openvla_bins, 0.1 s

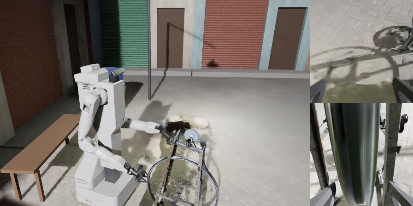R -70 680 2079, 88 39 -27, -40 30 -86, 68. L 212 402 2372, 76 65 2, -40 48 -78, 89. Base. Camera 1840, 0 -94 -34

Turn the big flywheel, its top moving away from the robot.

127 141 132 127 129 125 178 128 128 128 128 128 128 253 128 128 128
